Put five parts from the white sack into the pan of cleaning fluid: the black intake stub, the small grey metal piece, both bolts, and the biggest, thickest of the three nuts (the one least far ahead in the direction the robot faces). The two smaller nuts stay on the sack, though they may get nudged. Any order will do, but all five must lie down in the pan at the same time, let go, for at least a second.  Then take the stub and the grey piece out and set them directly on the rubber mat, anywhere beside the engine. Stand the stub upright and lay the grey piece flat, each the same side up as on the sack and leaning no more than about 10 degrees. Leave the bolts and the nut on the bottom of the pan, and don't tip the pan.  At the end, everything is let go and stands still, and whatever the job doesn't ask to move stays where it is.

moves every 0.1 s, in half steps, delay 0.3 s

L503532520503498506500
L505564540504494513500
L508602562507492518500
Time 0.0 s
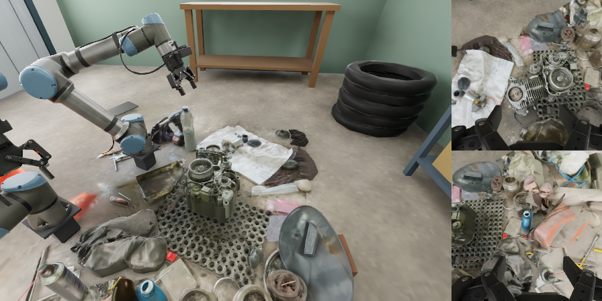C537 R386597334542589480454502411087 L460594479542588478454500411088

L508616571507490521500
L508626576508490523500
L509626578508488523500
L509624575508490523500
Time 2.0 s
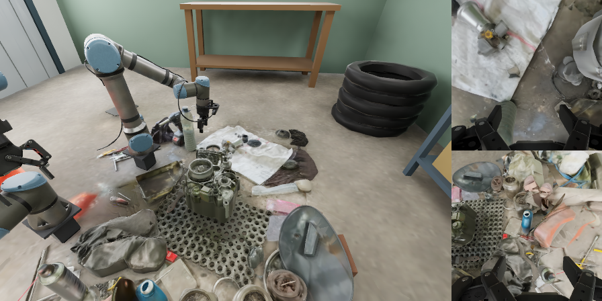C537 R386597334542589480454502411087 L466675528496600500478499402088

L503554520504498518467
L507594533508496531467
L507612538508496537482
L507624541508496540500
L507620541508496540500
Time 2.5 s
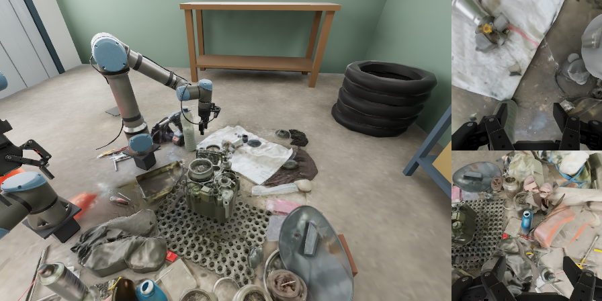C537 R386597334542589480454502411087 L466681530488599502479499402065

L505594531507496530500
L504572524505498523500
L503536511503498511500
L503516506501500507500
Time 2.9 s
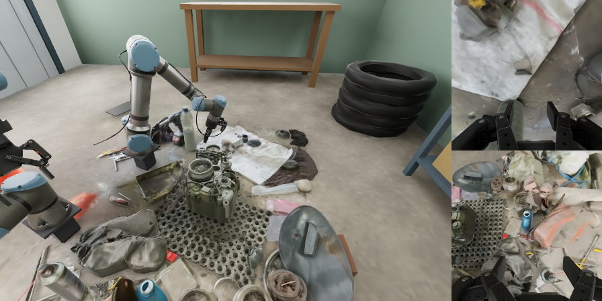C537 R386597334542589480454502411087 L467702538465593506482500402054

hold
hold
hold
hold
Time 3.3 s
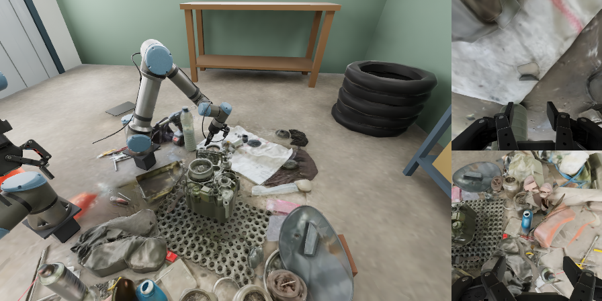C537 R386597334542589480454502411087 L468709540457590508483500401054

L500530500
L499558499
L499576499500498500500
L497572497
L499554499
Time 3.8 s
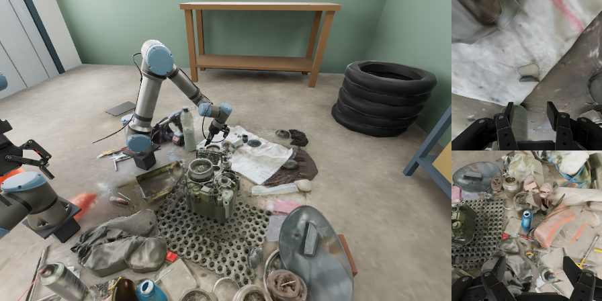C537 R386597334542589480454502411087 L468712540457590508483500402054

L497538500
L497518500500500500460
L497508500500500500460
L497502500500500500460
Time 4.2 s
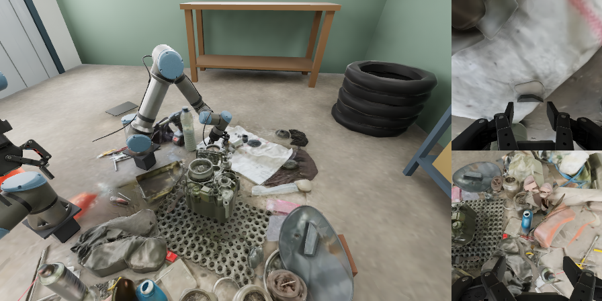C537 R386597334542589480454502411087 L468724540457590507483500401054

L499500499500500500460
L499500499500500500460
L497500500500500500460
hold
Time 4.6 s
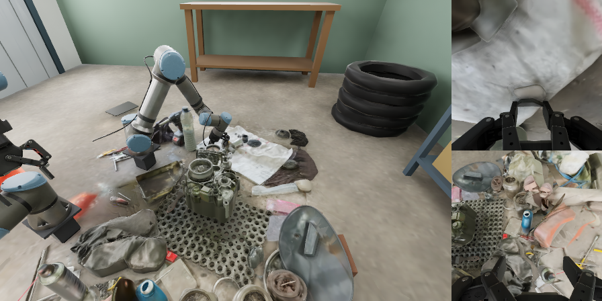C537 R386597334542589480454502411087 L468725540458590508483500401042

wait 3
L499474496
L494446491
L485404479
L475382469
L457378453497516494490
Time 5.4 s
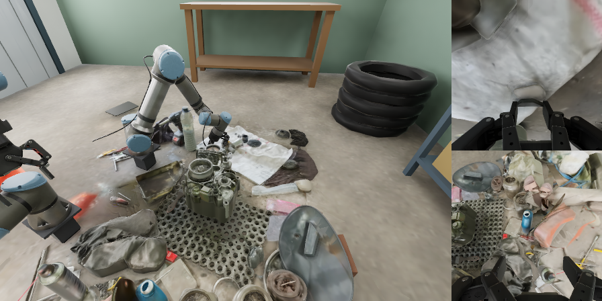C537 R386597334542589480454502411087 L467723539457590508483500401042

L444390446494530489490
L427418434490548484490
L420436430490552482490
L412462422490556482490
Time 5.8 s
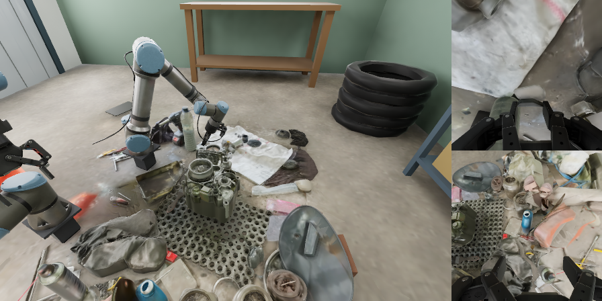C537 R386597334542589480454502411087 L461703533460591509478500402042

L412474416490554482490
L410492406492548486490
L409500399496544490490
L409514390503530497490
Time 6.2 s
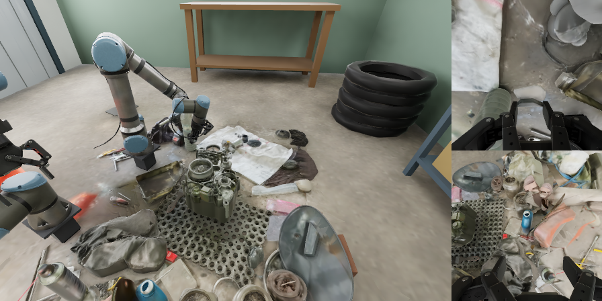C537 R386597334542589480454502411087 L446692520474595514448499415042

L409522385508522506490
L409534379511514509490
L412540376513516510490
L413544378513516510490
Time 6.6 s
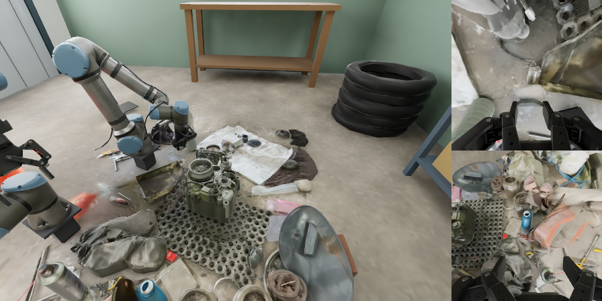C537 R386597334542589480454502411087 L430692502483597518428500430042

L416544378511516511490
L419540383510514510490
L423538388510514510490
L440530413508510506490
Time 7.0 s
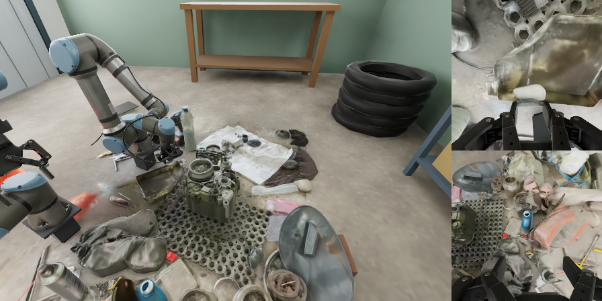C537 R386597334542589480454502411087 L414699480479594528422501438042

L455524435507508504490
L478512469
L492504486
hold
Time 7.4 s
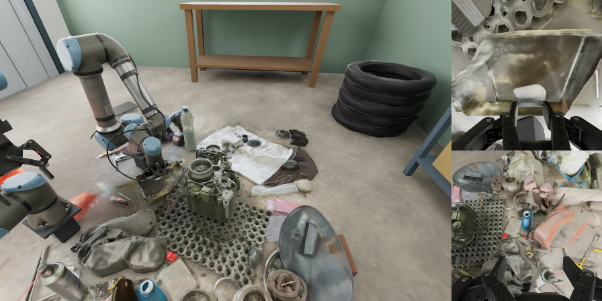C537 R386597334542589480454502411087 L401706461477591535417500444042

hold
L501520499
L501540501
L500566503
L499576504
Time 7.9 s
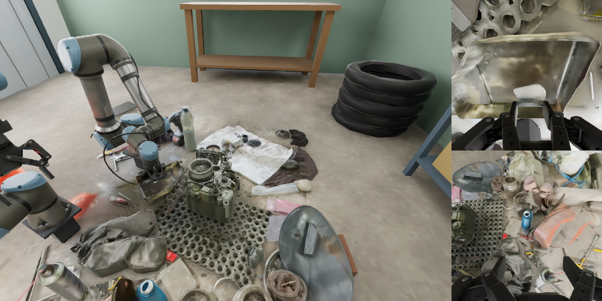C537 R386597334542589480454502411087 L399707458477590536416500445042

L499572504
L499558504
L499540501
L499532501
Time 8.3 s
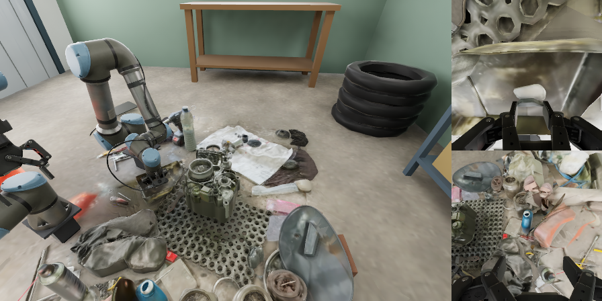C537 R386597334542589480454502411087 L399718459477590536416500445042

L499518501500502500514
L499510501500502500512
L499502501500502500512
L497502500500500500508
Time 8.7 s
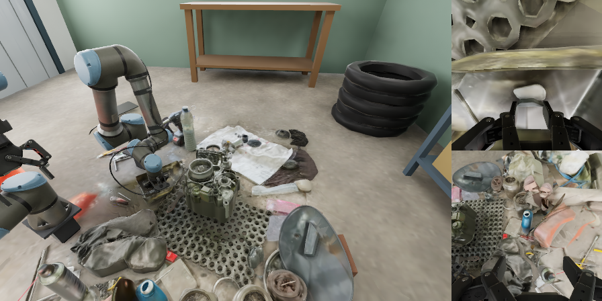C537 R386597334542589480454502411087 L399725459477590536416500445042

hold
hold
hold
hold
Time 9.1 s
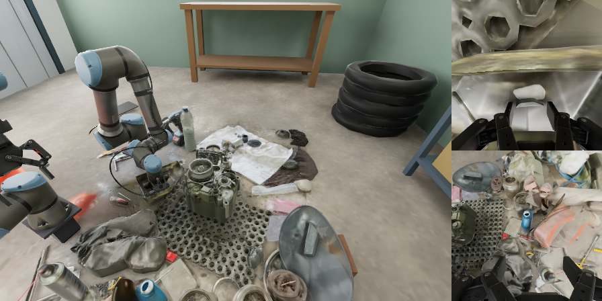C537 R386597334542589480454502411087 L399726459477590536416500446054

L501468501497498500500
L501436501494496497500
L514392514490492493500
L521374527490490490500
L545374554487490490514
L559390574487490490514
L577424598487490490514
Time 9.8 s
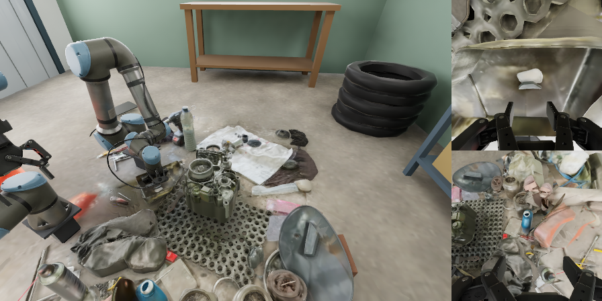C537 R386597334542589480454502411087 L400713460478592532418500443054

L584446608489488489500
L588470618490490490500
L591478618487490490500
L592484620487490490500
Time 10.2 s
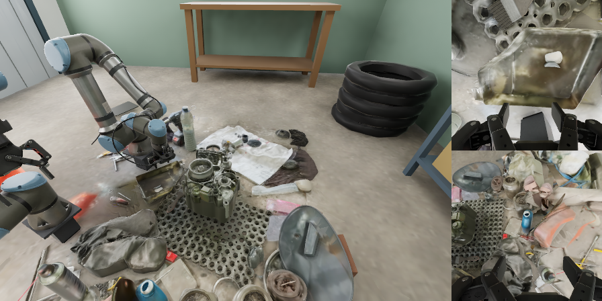C537 R386597334542589480454502411087 L411695474482596523422501438068

L594484618487488490500
L597484615489488489500
L601486614487490490500
L607490608492486494500
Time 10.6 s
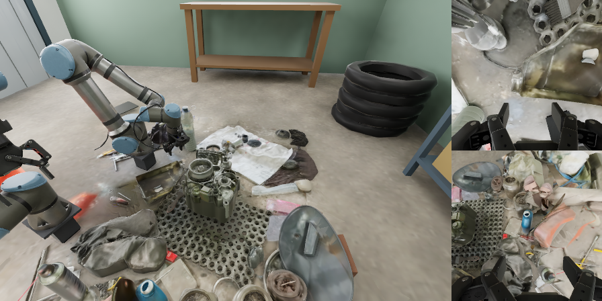C537 R386597334542589480454502411087 L428691496487598515426500433068

L611494607496484499500
L617498601501478504500
L617502599504476507500
L621506591504474510500
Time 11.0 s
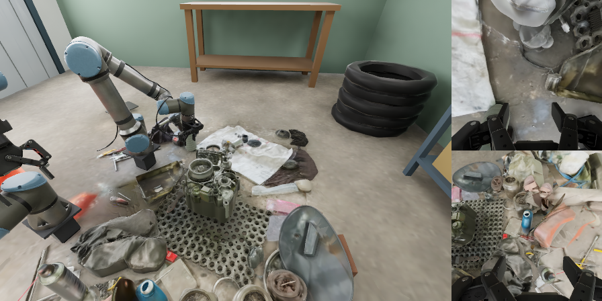C537 R386597334542589480454502411087 L446689516491599507432499427068

L621508589504476510500
L625510587504476510500
L624510586506476509500
L624510586506476509500
